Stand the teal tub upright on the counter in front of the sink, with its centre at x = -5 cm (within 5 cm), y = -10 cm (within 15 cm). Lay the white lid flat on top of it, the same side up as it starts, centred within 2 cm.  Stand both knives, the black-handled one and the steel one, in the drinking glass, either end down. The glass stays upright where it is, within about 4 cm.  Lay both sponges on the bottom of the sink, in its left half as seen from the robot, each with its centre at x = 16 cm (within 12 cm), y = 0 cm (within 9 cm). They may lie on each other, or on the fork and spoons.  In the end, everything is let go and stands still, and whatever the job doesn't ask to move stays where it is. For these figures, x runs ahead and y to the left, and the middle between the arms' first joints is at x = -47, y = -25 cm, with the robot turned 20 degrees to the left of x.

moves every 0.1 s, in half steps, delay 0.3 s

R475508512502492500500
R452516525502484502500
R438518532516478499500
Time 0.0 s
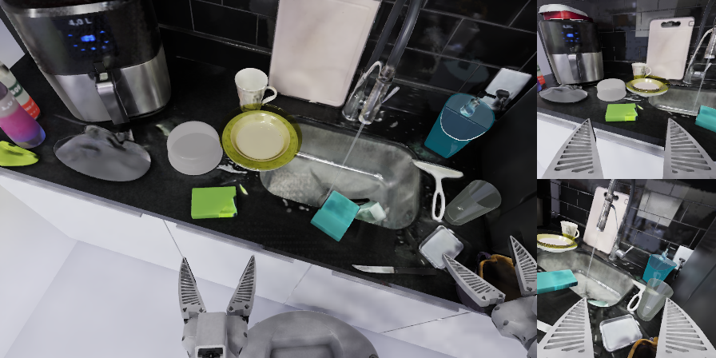C559 R619645307494537593593469518119e666583159 L490651300495535594600501505119e515603138

R435516533528478498500
R431514539531482488500
R426512547528486478500
R418510556514486475500e519592600
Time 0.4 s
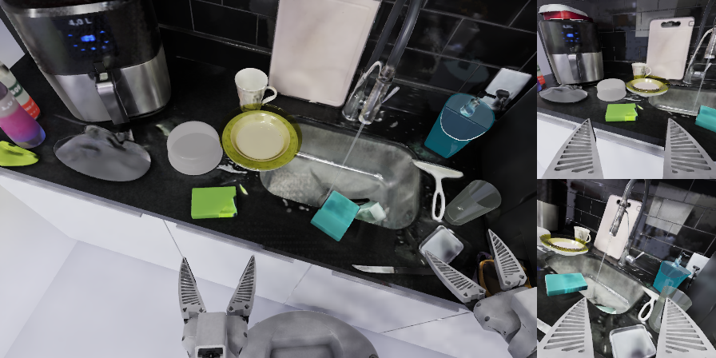C559 R610649311484531594591468526119e669591165 L490651300495535594600501505119e515603138

R415510562502486476500e505592599
R409508564491482485500
R405508565483478491500
R418506556474476500500
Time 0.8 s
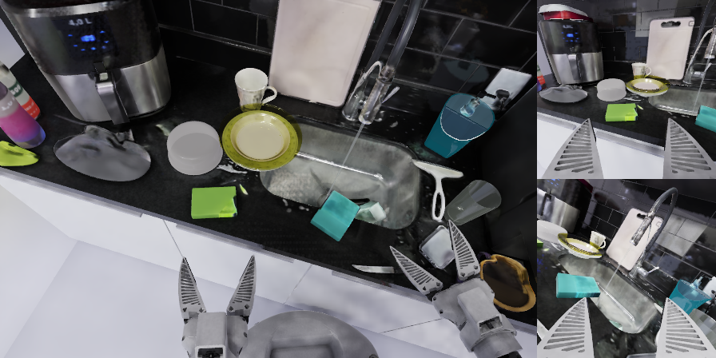C559 R595655317477524594583453532119e673607181 L490651300495535594600501505119e515603138

R432500551470476506500
R447498540465476514500
R457496535461476517500
R470504530459478517500
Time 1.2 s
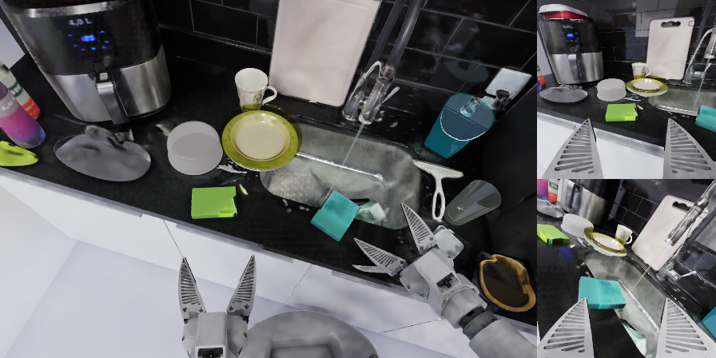C559 R576661326464542583574459553119e669623200 L490651300495535594600501505119e515603138

R478506530459478517500
R486510533471484512500
R492516533483490507500
R493512514492494503500
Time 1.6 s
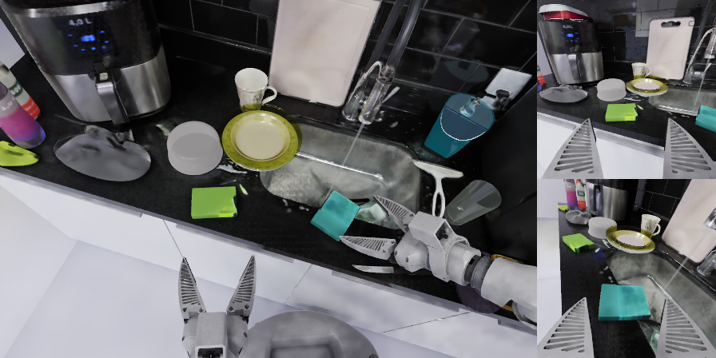C559 R567664330444559558565488575119e666630220 L490651300495535594600501505119e515603138

R499498510
R496498500
R496500498
R496500498
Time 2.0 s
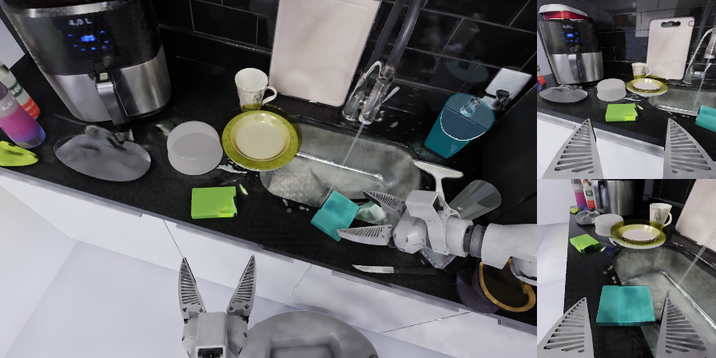C559 R565667334438562548561500580119e665630231 L490651300495535594600501505119e515603138

R496500498
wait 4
R494518506
R487538511
R487542519
R485538519500498500500
R487530517
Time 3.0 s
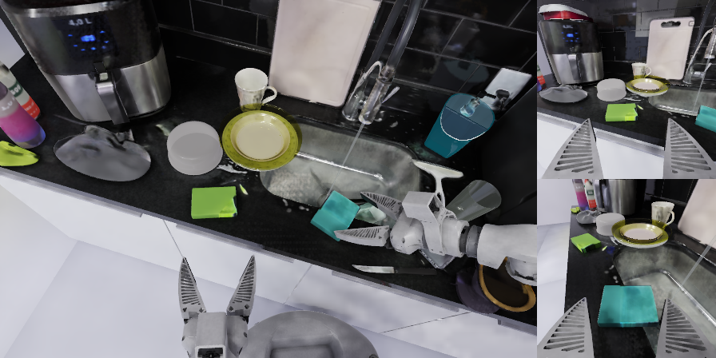C559 R563670334437562547560500580119e665630232 L490651300495535594600501505119e515603138

R491522519
R493516514
R495510510
R498504506502502500469
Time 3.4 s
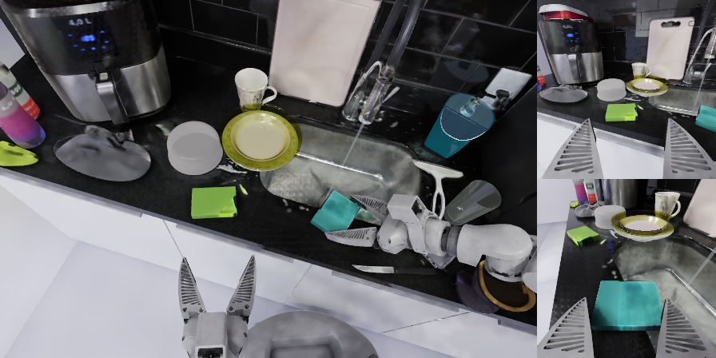C559 R560678336437563546559501581119e662632233 L490651300495535594600501505119e515603138

R500500504502502500469
R502502502500500500485
R506506502
R506504502
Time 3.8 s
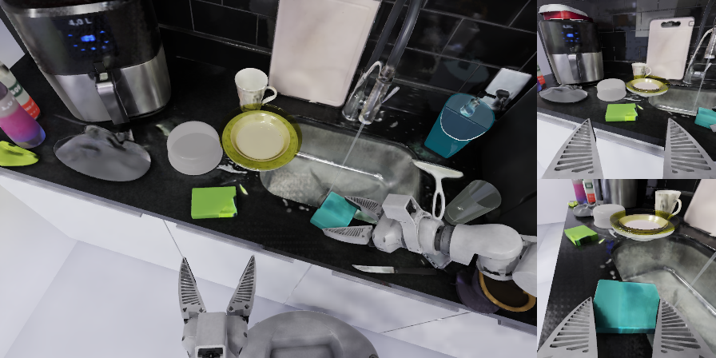C559 R559679338436562546559501581094e661633233 L490651300495535594600501505119e515603138

R506504502
R504504500
R504504500
hold
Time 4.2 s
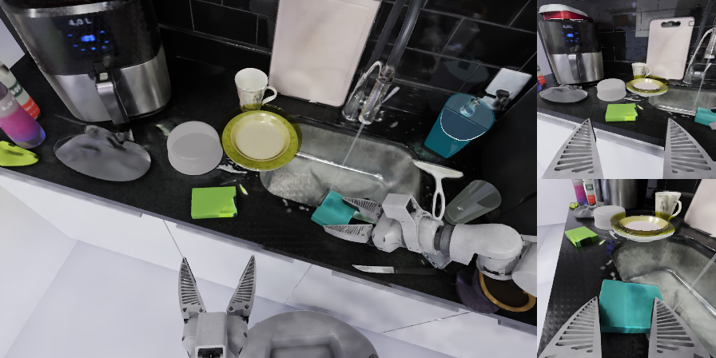C559 R559679338436562546559501581087e661633233 L490651300495535594600501505119e514604139

hold
L525506516498512500488
L550512532496522502488
L582514554496544500471e388588546
L603516568498562498477e354616582
L617518577494566502466
L615518578490558505478
L612514582491554509466
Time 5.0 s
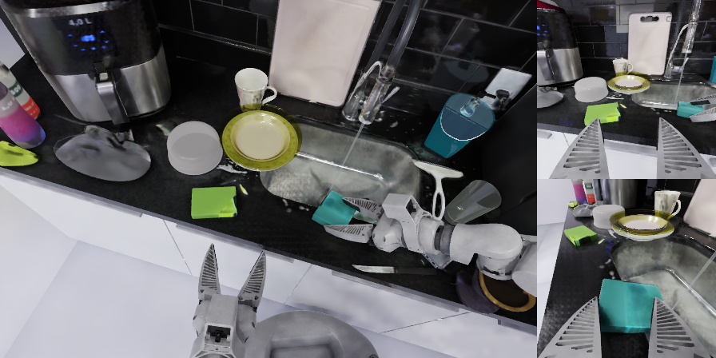C559 R559680338436562546559501581087e661633233 L502655306516538591598500483087e501615146

L612514582491552511478
L599516577491546515467
L587514576493540518479
L560512560493528514481
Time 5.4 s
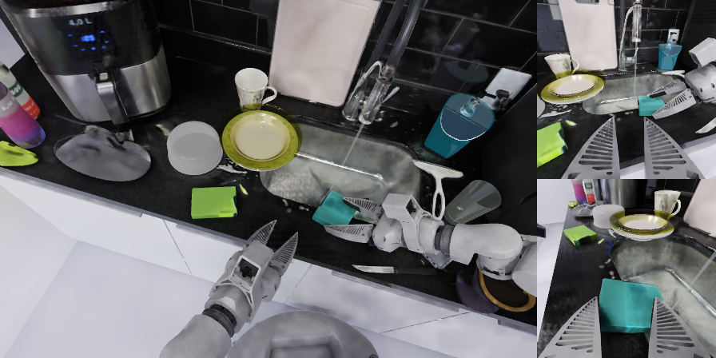C559 R559680338437562546559501581087e661633233 L527661320550545574583498444037e475635176

L535510549495520512493
L526524532493516508500
L520534526494512506500
L517536521498506504500
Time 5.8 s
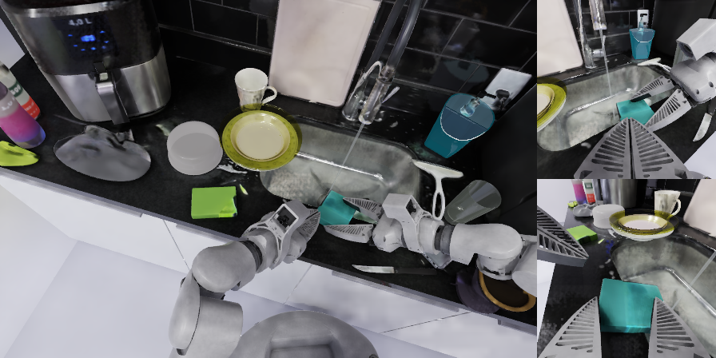C559 R559680338437562546559501581087e661633233 L545665331563555555566500425000e461638211

L515532519
L509524515
L509518511
L506508506
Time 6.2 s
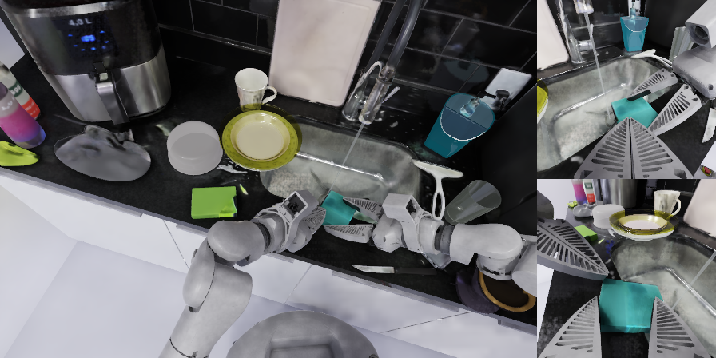C559 R559680338437562546559501581087e661633233 L549672336565559548560500420000e460636222

L502502504
hold
hold
R504474494502506500500
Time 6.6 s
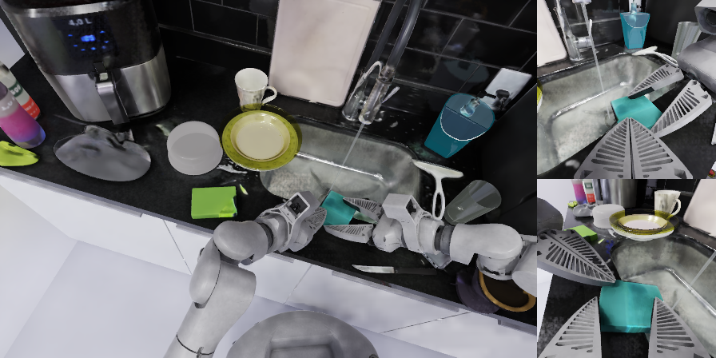C559 R559680338437562546559501581087e661633233 L551675337565559549560500420000e461637223

R509450491502510500500
R512452503502518502500
R519464519502524504500
R523482542502524504472
R528494560504524504472
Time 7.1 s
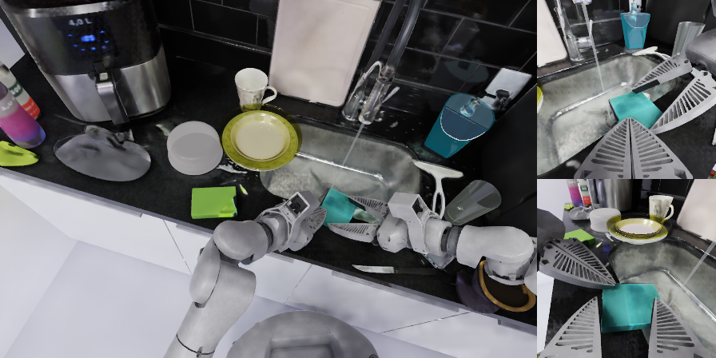C559 R562675338440562550564500577087e660634232 L551675337565559549560500420000e461637223

R531498572504522504460
R529498576504518504473
R519508564504510502460e496498524
R513520547504504500473
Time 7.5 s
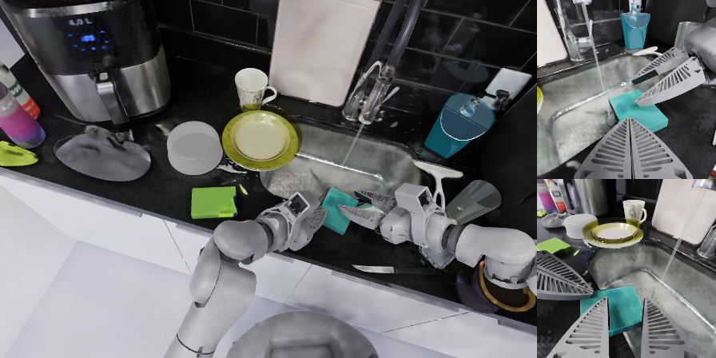C559 R568673346448561560576500565049e655638231 L551675337565559549560500420000e461637223

R510522529502502500492
R503522512
R489510489
R480500470
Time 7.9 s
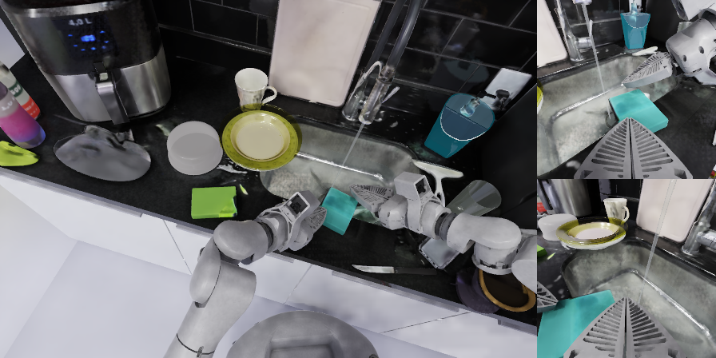C559 R572677356452560564580500560000e653639233 L551675337564559549560500420000e461637223

R475496462
R475498462
R478498468
R482498475
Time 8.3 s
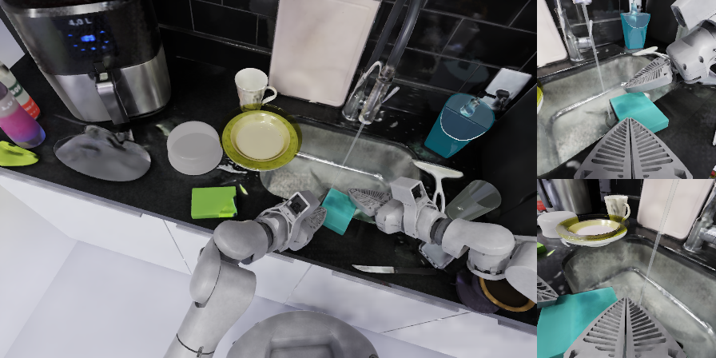C559 R570679354452559565580500560000e653639231 L551675337564559549560500420000e461637223

R487498485
R490498493
R494498498
R496496498
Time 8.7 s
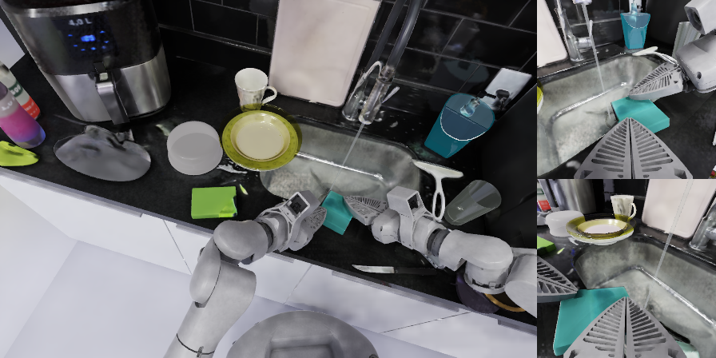C559 R567679349452559565580500560000e652640227 L551675337564559549560500420000e461637223

R496496498
R496496500
hold
hold
hold
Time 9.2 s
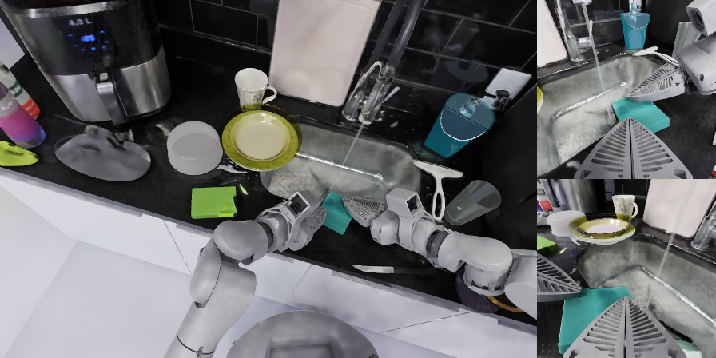C559 R566680348452559564580500560000e652640227 L551675337564559549560500420000e461637223

R494476504502496498500
R487454507502494494500
R462444531503492492500
R436442556505492492500
R411444572506494496500 L500504496500506498500
R398444583508496501500e428488609 L502510494500510498500
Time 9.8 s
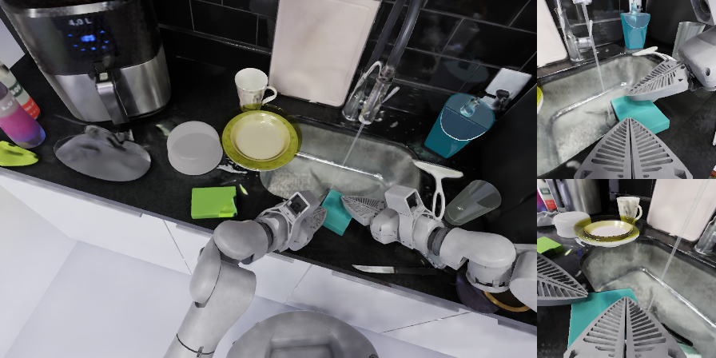C559 R564675348451561563578498562000e650640233 L551675337564559549560500420000e461637223

R392446584508496501500e430476609 L503508490500512498500
R392442586510494499500 L505504486502512498500
R388440580511488493514 L505502482500506498500
R386442576511484487507 L505502480
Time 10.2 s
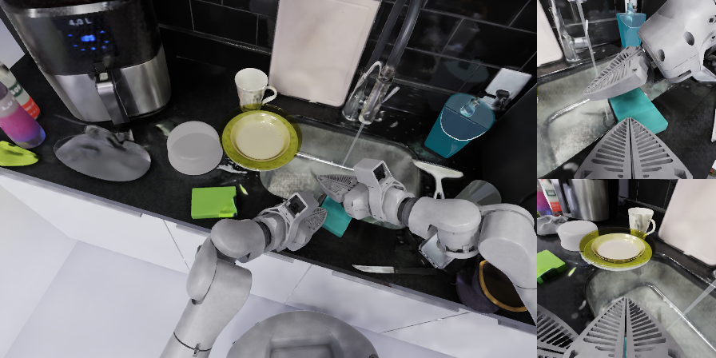C559 R545668360450561561575495566000e637640252 L551676337567558546557500418000e460636223

R402446557514476475518 L508500478
R417448538514468467513 L508500478
R451450518515460457526e488370607 L503500486
R473452506516456451519e503354600 L500502494
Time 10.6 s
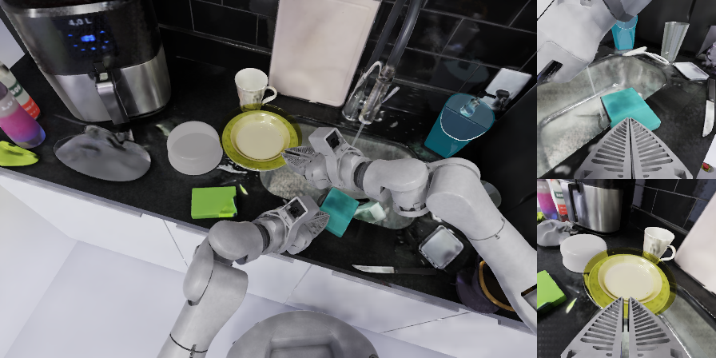C559 R523662372449562559567485573009e623630272 L553676334570557544553500415000e459635222

R504450502516454451527
R517450493516452451519
R531458482513450455527
R540462475509450457519
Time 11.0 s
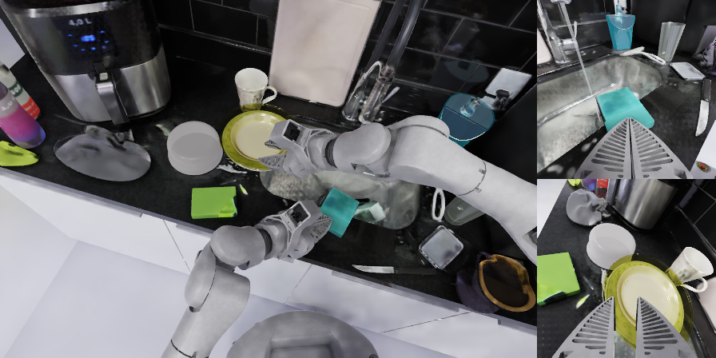C559 R512659369453575547532465588040e619607291 L554676332570557543553500415000e459636220

R561470462503448458527
R574476453497446460519
R594486451490448465527
R606494447488452469520
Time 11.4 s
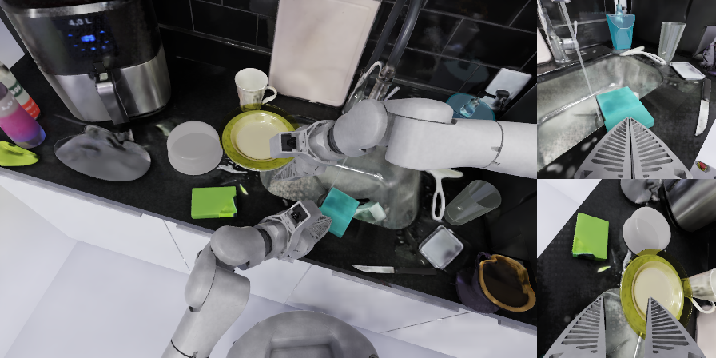C559 R520658360466587535485459590074e623581299 L554677332570557543553499415000e459636220

R614504448484456473512
R614510448480458474500
R601514459484464477500
R585518468487468479500
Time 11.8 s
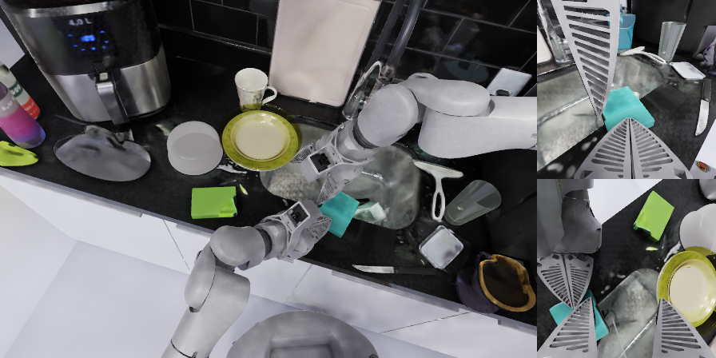C559 R540659347480597515444476579105e631565299 L553677332570557543553499415000e459636220

R554526480491472483500
R531532490495476486500
R514522495499486492500e482490505
R506510498500494496500e490486501
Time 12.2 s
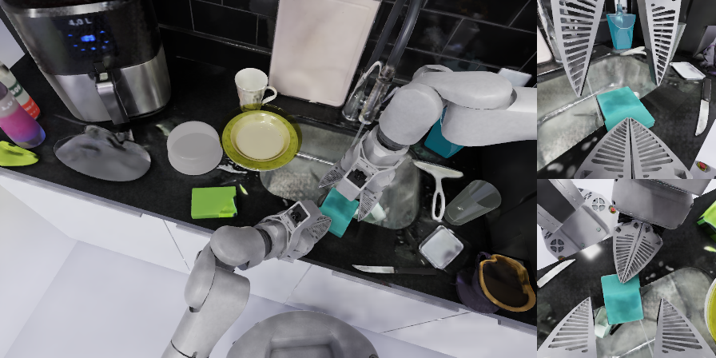C559 R559663338494600500424495564107e637562297 L553677332570557543553499415000e459636220

R498494506
R500496504
R502498504
R502498504
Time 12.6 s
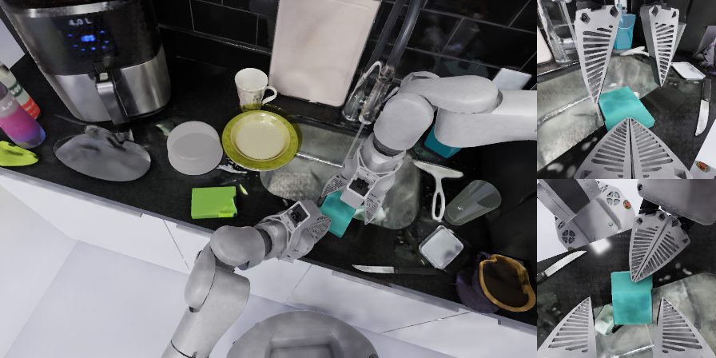C559 R562667337499600498418500558107e635561298 L553677332570557543553499415000e459636220

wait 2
R499518510500498500500
R497538520500496500500
R495554514498494500500
R496556506498492500500e477516506
R498548500e482506505
